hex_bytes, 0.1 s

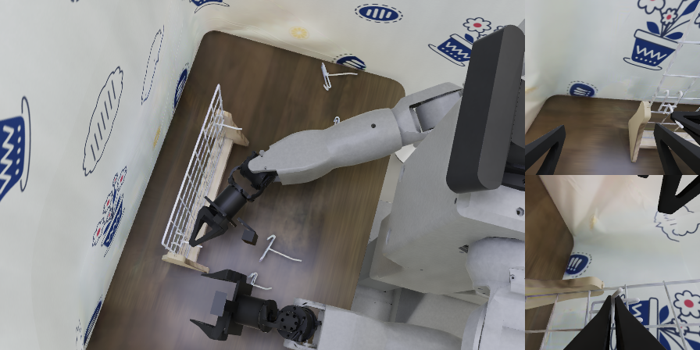R -153 1212 166, -67 6 -74, -16 -98 6, 4. L -127 1153 41, -90 38 23, 24 -2 97, 89. Camera 1431, 0 97 25, 100 0 0

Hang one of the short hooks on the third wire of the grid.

7F47EF7FB800800800FFF80080080080080080002A
